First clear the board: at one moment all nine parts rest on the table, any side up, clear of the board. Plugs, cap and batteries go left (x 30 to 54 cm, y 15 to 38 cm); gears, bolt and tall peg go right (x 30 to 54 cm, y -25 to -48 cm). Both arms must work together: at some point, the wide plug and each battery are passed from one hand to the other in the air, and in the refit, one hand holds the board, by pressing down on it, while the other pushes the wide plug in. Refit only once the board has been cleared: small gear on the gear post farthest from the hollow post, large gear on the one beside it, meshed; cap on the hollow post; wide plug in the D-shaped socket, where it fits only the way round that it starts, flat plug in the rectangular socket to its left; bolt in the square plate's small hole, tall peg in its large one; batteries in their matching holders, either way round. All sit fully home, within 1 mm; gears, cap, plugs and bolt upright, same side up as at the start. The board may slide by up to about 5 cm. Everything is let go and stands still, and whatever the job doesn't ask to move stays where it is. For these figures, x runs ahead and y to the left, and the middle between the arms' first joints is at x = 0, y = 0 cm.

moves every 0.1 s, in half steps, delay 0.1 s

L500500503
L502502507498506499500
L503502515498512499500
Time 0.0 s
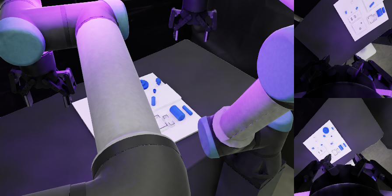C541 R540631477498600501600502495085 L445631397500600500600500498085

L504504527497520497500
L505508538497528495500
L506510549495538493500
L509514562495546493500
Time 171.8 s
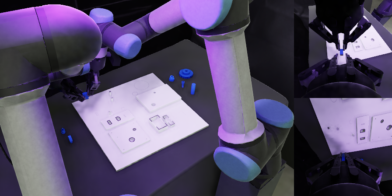C541 R451685475477597491537500407011 L444688473557579521535500406026

hold
L500498500500500500484
L500498500500500500489
L500498500500500500489
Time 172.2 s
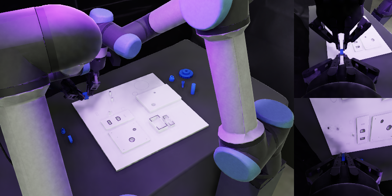C541 R451685475477597491537500407011 L444688473557579521535500406011

L500498500500500500489
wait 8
R500500500502500501514
R500500500502500501514
R500500500502500501514
R500500500500500500514
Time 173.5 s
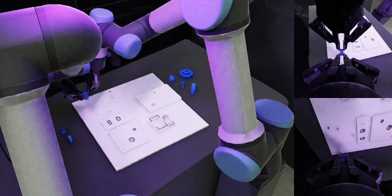C541 R451685475477597491537500407016 L444688473557579521535500406011

R500500500500500500508
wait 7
R502490501
R504482501
R506474502
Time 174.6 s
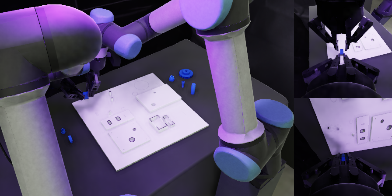C541 R451685475477597491537500407025 L444687473558579521535500406011

R506468505
R508464506500500500519
R508462506502500501519
R505470507502500501519
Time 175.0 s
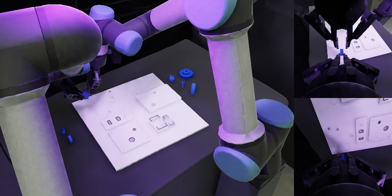C541 R452681475478597491537500407025 L444687473557579521535500406011

R503478505502500501519
R502486504500500500508
R500492503
R499494504
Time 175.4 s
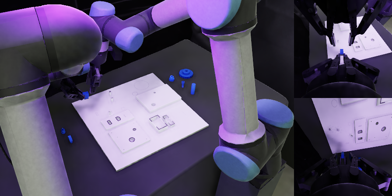C541 R453679475477597491537500407044 L444687473557579522535500406011

R497496503
hold
hold
hold
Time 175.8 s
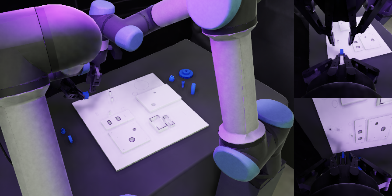C541 R453678476477597491537500407044 L444687473557579522535500406011

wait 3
R511506515500506500500
R543518558500524497500
R591534619498548490500
R655554682497576485500
R640548660497568485500
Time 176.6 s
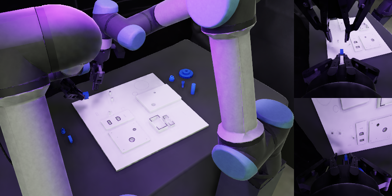C541 R459680485478597493526499403044 L444687473557579521535500406011

R695562691497586482500
R651548640496566486500
R708560666496586483500
R665546623496566486500
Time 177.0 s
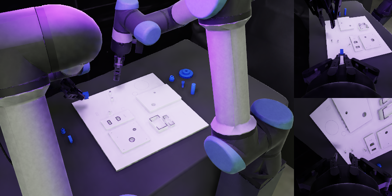C541 R479686506483599498494497400044 L444687473557579521535500406011

R724558643494588482500
R678546605496568486500
R731556615493586484500
R678544582495566488500
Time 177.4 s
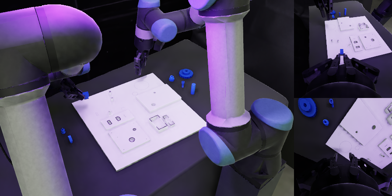C541 R502692522489599501462497408044 L444687473557579521535500406011

R721550584494580485500
R737552574494586485500
R694542554495568488500
R686540542495566488500
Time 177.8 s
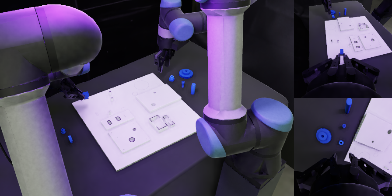C541 R525696532495600502437498422044 L444687473557579521535500406011

R645532526495550491500
R602524514496536492500
R565516507498522496500
R536512501500512497500
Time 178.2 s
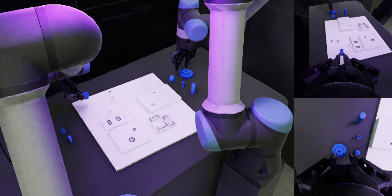C541 R544700536499600500420500439044 L444687473557579521535500406011

R517508498498506499500
R508506496
R505506497
R503504497
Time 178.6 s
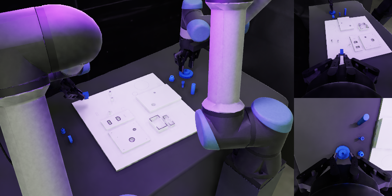C541 R546701536500600500419500441044 L444687473557579521535500406011

R501504496
R500502497
hold
hold
